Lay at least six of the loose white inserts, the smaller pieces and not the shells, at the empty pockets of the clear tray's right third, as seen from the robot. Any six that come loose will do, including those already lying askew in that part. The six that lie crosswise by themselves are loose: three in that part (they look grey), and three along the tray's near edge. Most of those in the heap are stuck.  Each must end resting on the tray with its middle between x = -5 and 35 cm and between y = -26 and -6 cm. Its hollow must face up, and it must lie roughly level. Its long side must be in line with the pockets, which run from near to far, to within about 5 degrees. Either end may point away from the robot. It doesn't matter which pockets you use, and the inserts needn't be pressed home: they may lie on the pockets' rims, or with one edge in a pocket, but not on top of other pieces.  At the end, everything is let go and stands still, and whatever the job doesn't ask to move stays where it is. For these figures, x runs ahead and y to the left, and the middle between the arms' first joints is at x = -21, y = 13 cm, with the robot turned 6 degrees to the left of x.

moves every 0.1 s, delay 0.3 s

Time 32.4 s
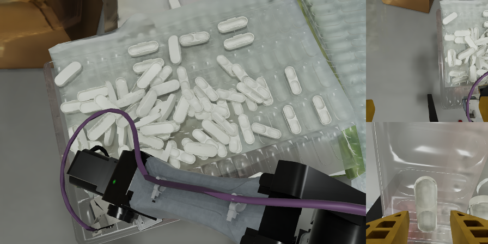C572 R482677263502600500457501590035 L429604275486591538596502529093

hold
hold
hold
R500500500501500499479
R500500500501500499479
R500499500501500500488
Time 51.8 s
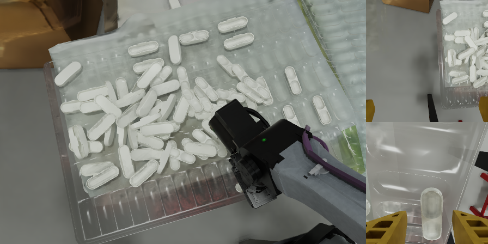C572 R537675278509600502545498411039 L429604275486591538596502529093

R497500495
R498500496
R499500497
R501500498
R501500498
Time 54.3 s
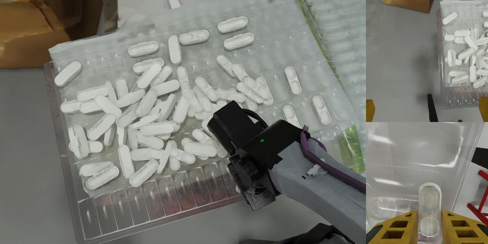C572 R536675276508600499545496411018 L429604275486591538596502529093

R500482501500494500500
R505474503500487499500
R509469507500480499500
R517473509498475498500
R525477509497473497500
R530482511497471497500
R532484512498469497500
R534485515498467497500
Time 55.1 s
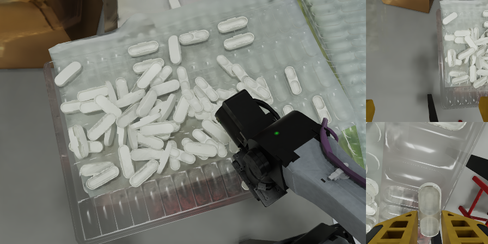C572 R538668278507600499558495419018 L429604275486591538596502529093

R535485517498466497500
R536486520499466498500
R537488521499465498500
R537491520498465497500
R537493521498465497500
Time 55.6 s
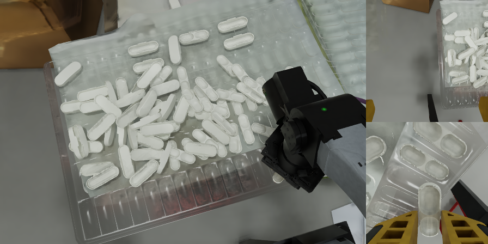C572 R550663283509600497579491439018 L429604275486591538596502529093

R536495522497465497500
R536497524498465497500
R534498526500465497500
R532499527501465497500
R530502528502467497500
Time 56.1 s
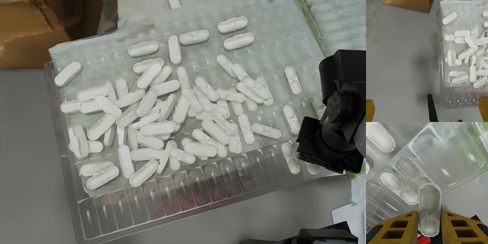C572 R563662287510599494595489469018 L429604275486591538596502529093

R526504529503469497500
R521505526504475497500
R516506524504478497500
R513507522505481497500
R511509520504483497500
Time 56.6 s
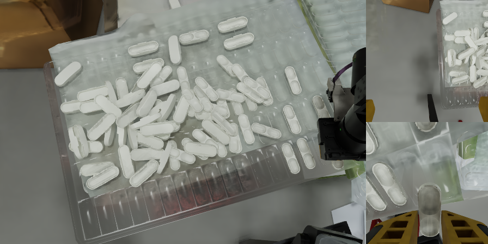C572 R571664290512599492599489504018 L429604275486591538596502529093

R510510517504486497500
R509510514503489498500
R508511511503491498500
R507511511503493498500
R506511511503494498500
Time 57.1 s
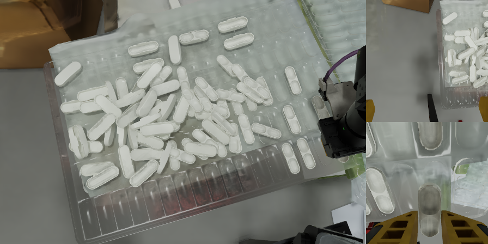C572 R573666293513599495596488524018 L429604275486591538596502529093

R506509511503496498500
R506506511503497498500
R505505510503498498500
R505504510503499498500
R505504510503499498500
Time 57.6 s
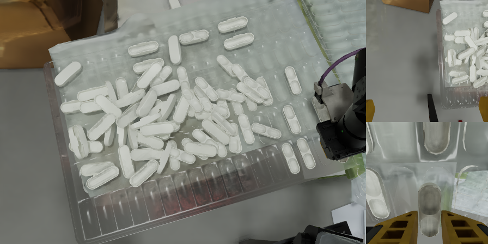C572 R573668293514599495595488531018 L429604275486591538596502529093

R505504510503499498500
R504503508503499499500
R503502506503499499500
R502501503
hold
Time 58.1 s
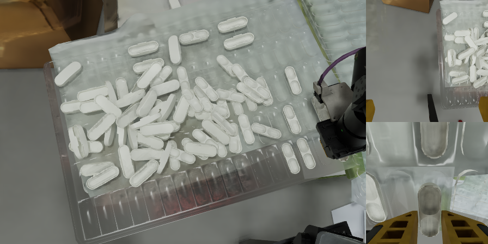C572 R574669294515599496594487531018 L429604275486591538596502529093

hold
hold
hold
hold
R500499499500500500514
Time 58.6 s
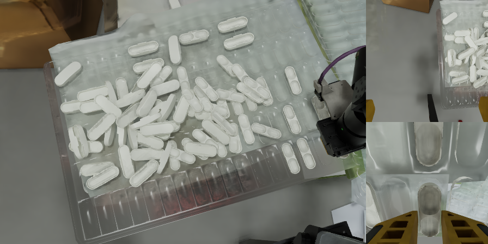C572 R574670295515599498594486532018 L429604275486591538596502529093

R500499500500500500514
R499491500500500500509
R499483500
R497465505501500501520
R495447509503500501520
R488436519506500503525
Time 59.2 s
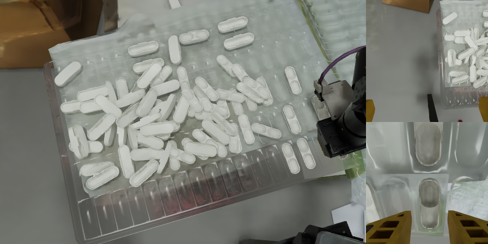C572 R575670295515599498594486532031 L429604275486591538596502529093

R480436522507500506515
R470445527508500510513
R464453530509501512506
R468469523506501512500
R474483515502502511500
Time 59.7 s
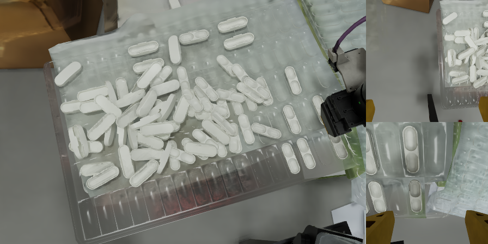C572 R574651305516598508593482531066 L429604275486591538596502529093

R480492507500502509500
R483493505500501508500
R484491507501501507500
R485490508502501506500
R484490509502500506500
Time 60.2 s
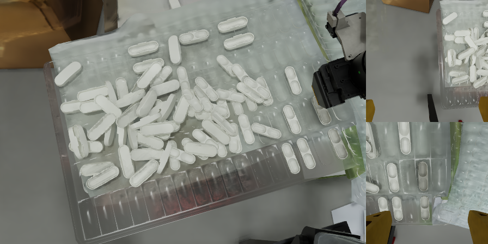C572 R568641313509598516594486530070 L429604275486591538596502529093

R485491508501500506500
R487492506501500506500
R488494504500500505500
R489495502500500505500
R489495502500500504500
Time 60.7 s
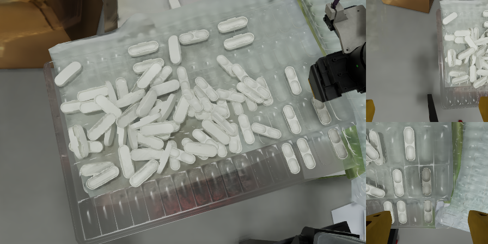C572 R566639315507598518595488529070 L429604275486591538596502529093

R489495502500500504500
R489495502500500504500
R491496501500500504500
R495498500500501503500
R497499499
hold
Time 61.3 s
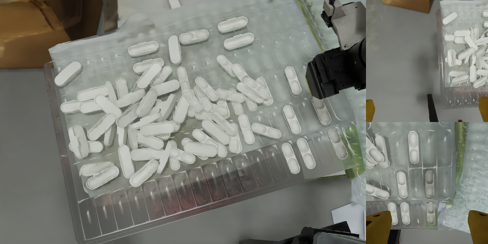C572 R564638316505598519595489530070 L429604275486591538596502529093

hold
hold
hold
hold
hold
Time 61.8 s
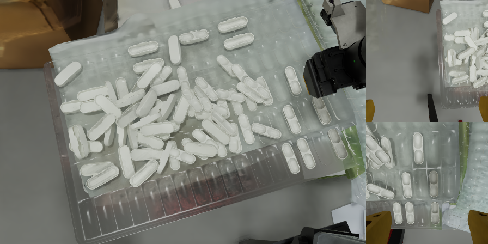C572 R563637316503598518595492529070 L429604275486591538596502529093

hold
hold
hold
hold
hold
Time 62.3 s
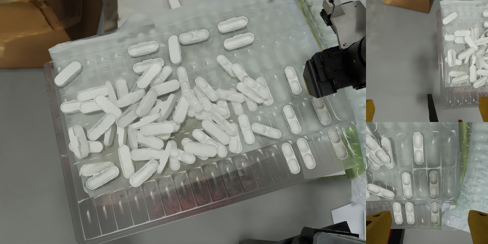C572 R563637316503598518595492529070 L429604275486591538596502529093

hold
hold
hold
hold
hold
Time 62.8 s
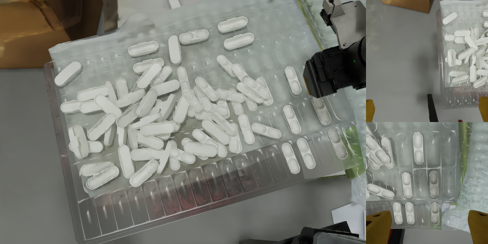C572 R563637316503598518595492529070 L429604275486591538596502529093

done
